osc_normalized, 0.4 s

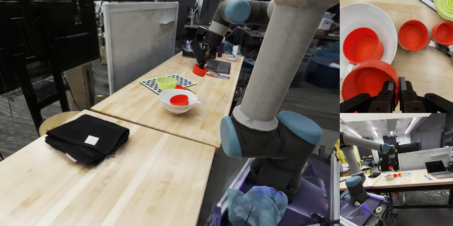R 433 -211 196, 19 19 -96, 41 -91 -9, 5. Camera 38 582 469, 48 -70 -52, -79 -60 7

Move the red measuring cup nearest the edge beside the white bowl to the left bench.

[0.133, 0.740, -0.212, -0.029, 0.034, 0.008, 1.00]
